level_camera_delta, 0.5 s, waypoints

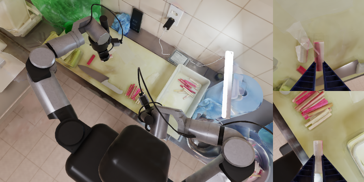R 61 899 112, -15 94 30, 89 0 45, 17. L -198 898 437, 0 100 0, 42 0 -91, 17. Camera 962, 0 97 25, 100 0 0

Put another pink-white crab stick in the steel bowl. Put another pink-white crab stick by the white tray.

R507481497501500500498 L507482492500495500498
